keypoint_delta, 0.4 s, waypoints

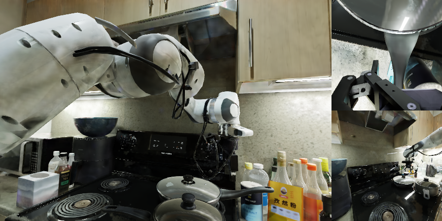R 267 217 674, 2 100 0, 13 -1 99, 79. Camera 351, 0 -7 100, 100 -2 0

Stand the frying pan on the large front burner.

R508515505495499504496500494
